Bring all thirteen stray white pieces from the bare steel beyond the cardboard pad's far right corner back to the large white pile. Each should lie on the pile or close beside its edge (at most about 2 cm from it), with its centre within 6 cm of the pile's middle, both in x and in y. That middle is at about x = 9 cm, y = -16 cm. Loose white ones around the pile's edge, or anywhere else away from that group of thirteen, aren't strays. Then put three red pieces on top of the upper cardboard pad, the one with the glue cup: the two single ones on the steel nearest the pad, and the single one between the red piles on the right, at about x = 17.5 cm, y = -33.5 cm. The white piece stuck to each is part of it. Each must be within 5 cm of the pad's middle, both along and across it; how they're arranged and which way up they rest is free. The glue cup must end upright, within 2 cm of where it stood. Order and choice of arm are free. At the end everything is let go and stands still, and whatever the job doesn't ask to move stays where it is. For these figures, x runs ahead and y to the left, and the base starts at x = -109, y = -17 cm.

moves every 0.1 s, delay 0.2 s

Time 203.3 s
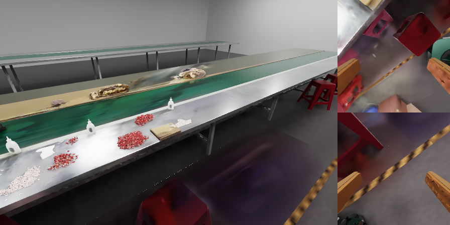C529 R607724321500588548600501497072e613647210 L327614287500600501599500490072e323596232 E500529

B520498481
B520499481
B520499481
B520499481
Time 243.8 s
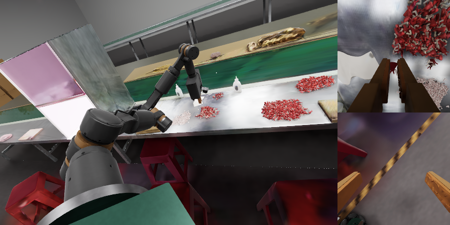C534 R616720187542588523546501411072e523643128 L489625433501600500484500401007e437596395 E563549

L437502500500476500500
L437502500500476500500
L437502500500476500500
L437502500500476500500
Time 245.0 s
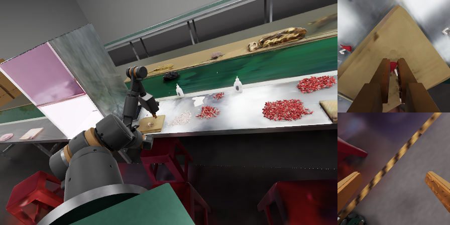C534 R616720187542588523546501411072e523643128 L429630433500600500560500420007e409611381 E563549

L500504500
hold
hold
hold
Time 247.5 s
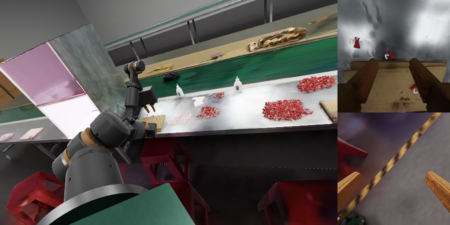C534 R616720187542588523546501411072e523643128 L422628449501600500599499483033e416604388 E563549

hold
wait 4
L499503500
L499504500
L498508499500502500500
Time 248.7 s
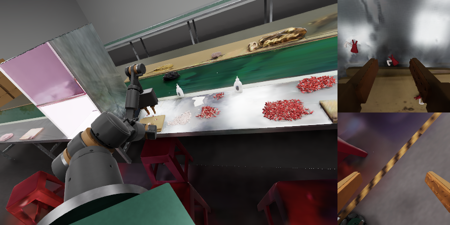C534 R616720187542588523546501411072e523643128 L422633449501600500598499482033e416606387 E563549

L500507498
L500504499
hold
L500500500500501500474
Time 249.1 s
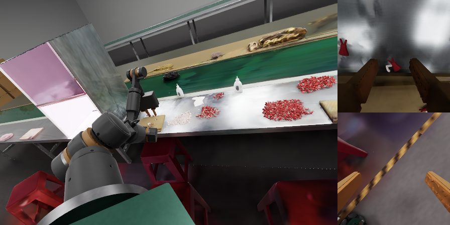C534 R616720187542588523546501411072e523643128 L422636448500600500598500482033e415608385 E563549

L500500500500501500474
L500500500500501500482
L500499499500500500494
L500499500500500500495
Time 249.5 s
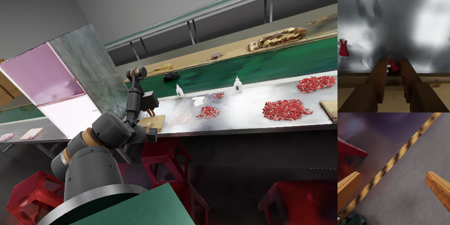C534 R616720187542588523546501411072e523643128 L422635448500600500598500481012e415608385 E563549

L500500500500500500495
L500500500500500500495
L500497500
L500494500
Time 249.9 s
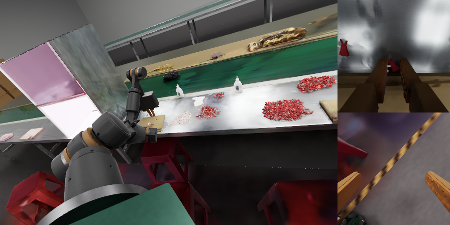C534 R616720187542588523546501411072e523643128 L421635448501600501598500481012e415608385 E563549

L500486501
L500478501
L500480501
L500486501
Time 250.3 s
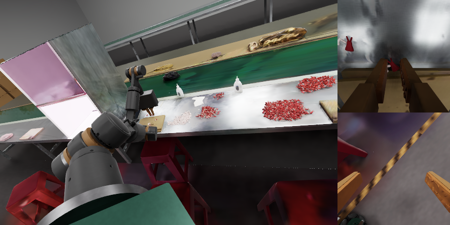C534 R616720187542588523546501411072e523643128 L421632448500600500598499481012e416607386 E563549

L500494500
hold
hold
hold
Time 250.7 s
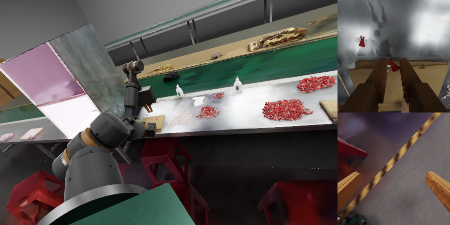C534 R616720187542588523546501411072e523643128 L421627448500600500598500481012e416604388 E563549

L500500495
L499500490500501500490
L498502476500503500490
L497504465500503501490
L498508472500502500490
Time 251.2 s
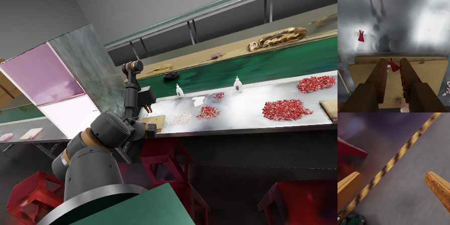C534 R616720187542588523546501411072e523643128 L421626443501600501598499479012e416607386 E563549

L499511482500502500490
L499511491
L500510497
L500507500
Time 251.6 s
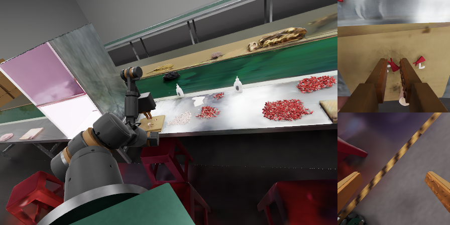C534 R616720187542588523546501411072e523643128 L420630434500600500597500477012e416613381 E563549

L500504500
hold
hold
hold
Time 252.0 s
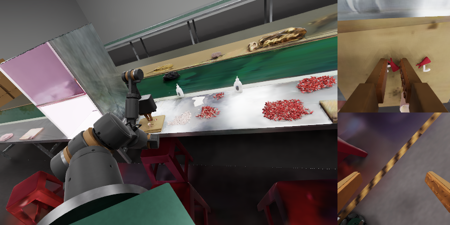C534 R616720187542588523546501411072e523643128 L421632434500600500597500477012e416615380 E563549

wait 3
L500500500500500500514
L500500500500500500511
L500501500500500500506
hold
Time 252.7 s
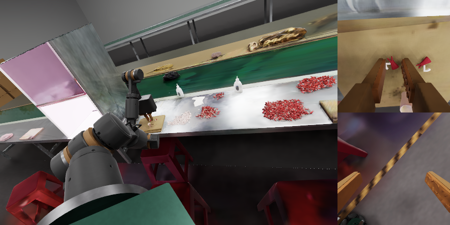C534 R616720187542588523546501411072e523643128 L421632434500600500597500477023e416615380 E563549

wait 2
L500497500
L500494500
L497490506
L495486511
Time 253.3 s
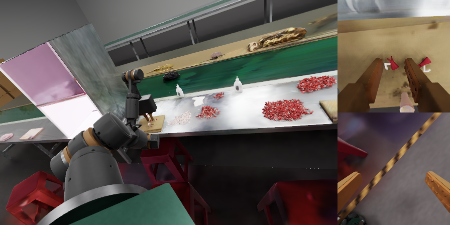C534 R616720187542588523546501411072e523643128 L421631434500600500597500477023e415613381 E563549

L487489528500501500506
L480494543500502500506
L479498541
L482500534
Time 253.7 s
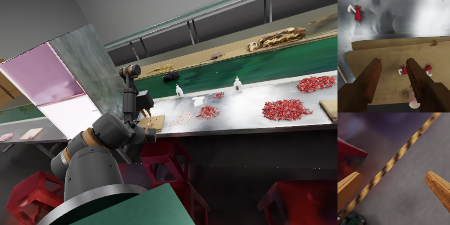C534 R616720187542588523546501411072e523643128 L415627445500600500597500475029e413607386 E563549

L490503519
L497504507
L500504501
hold
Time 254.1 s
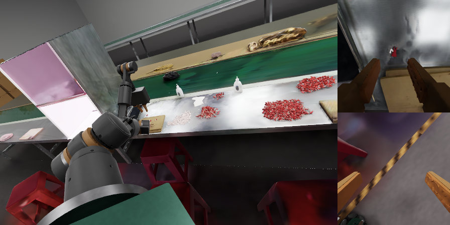C534 R616720187542588523546501411072e523643128 L410628454500600500597500475029e410599390 E563549

hold
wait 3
L500502501500501500500
L500504501
L500508500
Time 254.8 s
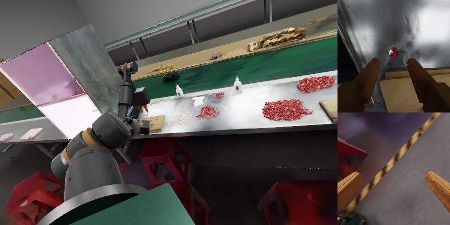C534 R616720187542588523546501411072e523643128 L411628455500600500597500474029e410600390 E563549

L500512500500501500500
L500513500
L500513500
L500510500
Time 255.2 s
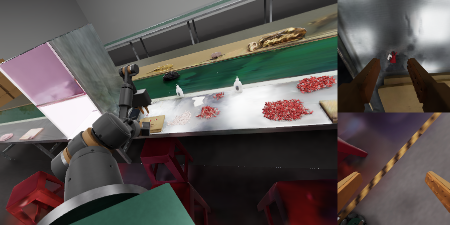C534 R616720187542588523546501411072e523643128 L411632455500600500596500473029e410601389 E563549

L500507500
L500503500
hold
L500501500500500500478
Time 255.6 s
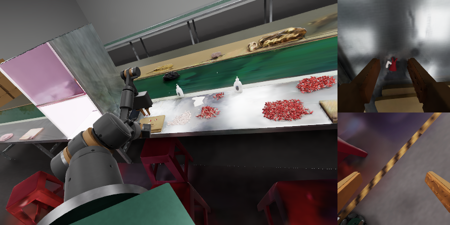C534 R616720187542588523546501411072e523643128 L411635455500600500596500473029e410603388 E563549

L500501500500500500478
L500500500500500500486
hold
hold
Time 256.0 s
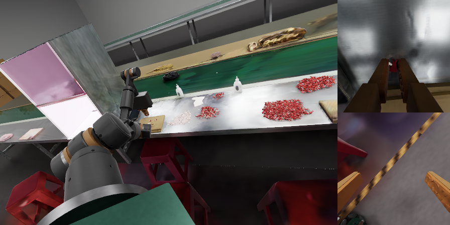C534 R616720187542588523546501411072e523643128 L411636455500600500596500473007e410603388 E563549

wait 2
L500497500500500500506
L500495500
L500486500
L500477500
L500480501
L500487501
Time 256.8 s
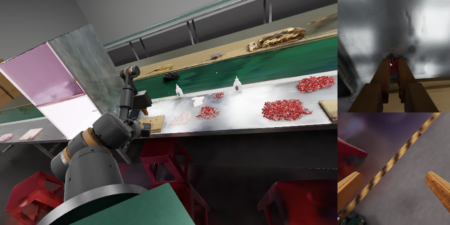C534 R616720187542588523546501411072e523643128 L411631454500600500596500473007e410601389 E563549

L500494500
L500498500
hold
hold
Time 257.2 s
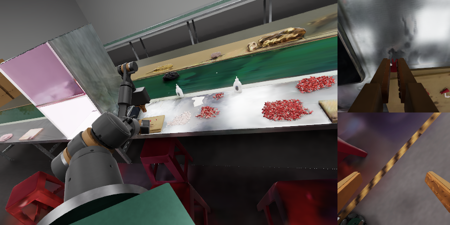C534 R616720187542588523546501411072e523643128 L411628455500600500596500473007e410599390 E563549

L501500495
L501500490
L501501473
L502501458
L502506461
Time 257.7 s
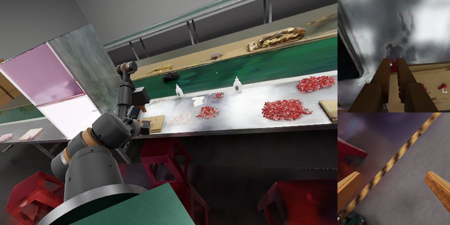C534 R616720187542588523546501411072e523643128 L411626449500600501596500473006e410603388 E563549

L502509468
L501510482
L501511494
L500508498
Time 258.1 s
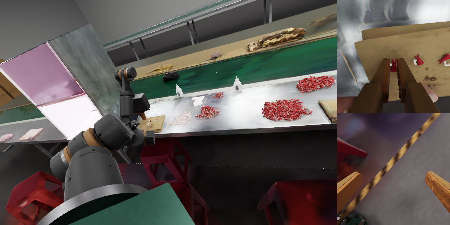C534 R616720187542588523546501411072e523643128 L412629436500600500596500473006e411611382 E563549

L500506499
L500504500
hold
hold
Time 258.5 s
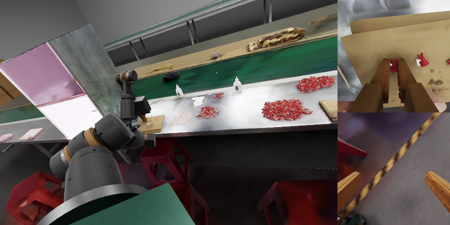C534 R616720187542588523546501411072e523643128 L412632435500600500596500473006e412614380 E563549

hold
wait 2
L500500500500500500514
L500500500500500500511
L500500500500500500505
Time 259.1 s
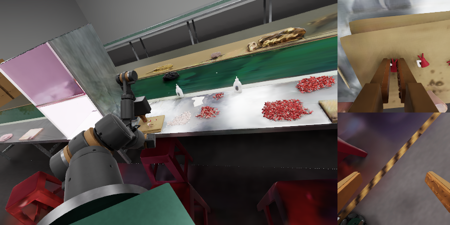C534 R616720187542588523546501411072e523643128 L412632435500600500596500473013e411614379 E563549

hold
hold
hold
L500498500
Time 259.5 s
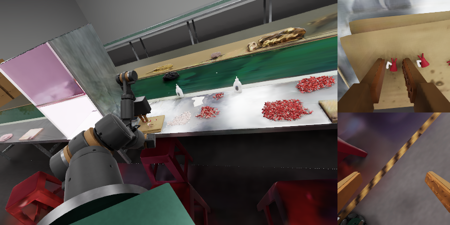C534 R616720187542588523546501411072e523643128 L412632435500600500596500473018e411613380 E563549

L500496500
L499487499
L498479499
L491470494500500500540
L484464488500500500540
L477464484501500500540
L473466481501500500534
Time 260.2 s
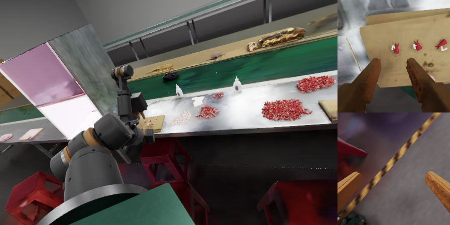C534 R616720187542588523546501411072e523643128 L408620432500600499596500473038e410609383 E563549

L476475482500500500523
L479483485500500500511
L486491491e486496498
L493497496e488499497
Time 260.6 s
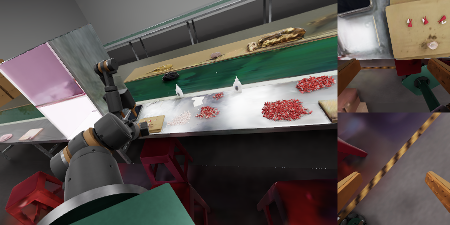C534 R616720187542588523546501411072e523643128 L398609424500600500596500473073e406604386 E563549

L497500498
hold
hold
hold
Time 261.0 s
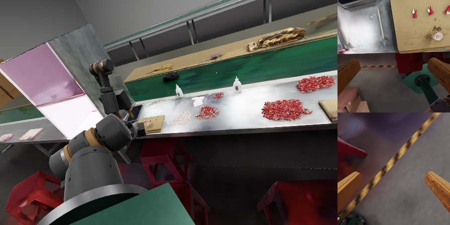C534 R616720187542588523546501411072e523643128 L396608423500600499596500473073e403603385 E563549

hold
hold
hold
hold
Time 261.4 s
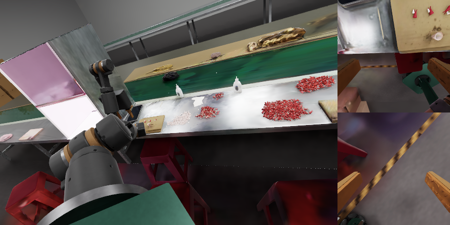C534 R616720187542588523546501411072e523643128 L396608423500600499596500473073e403603385 E563549

hold
hold
hold
hold
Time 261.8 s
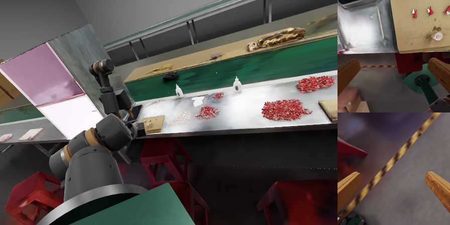C534 R616720187542588523546501411072e523643128 L396608423500600499596500473073e403603385 E563549

hold
hold
hold
hold
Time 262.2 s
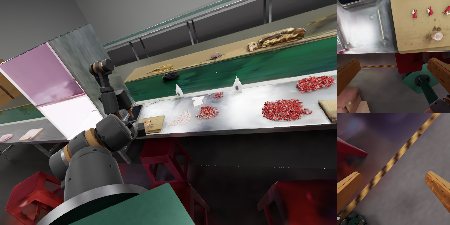C534 R616720187542588523546501411072e523643128 L396608423500600499596500473073e403603385 E563549

done
